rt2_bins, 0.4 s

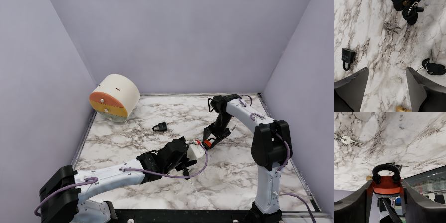R 319 -140 102, -21 20 -96, -76 -64 3, 43. L 249 -1 145, 64 -54 -55, -77 -46 -45, 63. Camera -106 35 824, 66 3 -75, 1 -100 -3

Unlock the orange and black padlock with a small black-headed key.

0 129 99 117 127 124 126 255 122 148 124 115 141 123 68
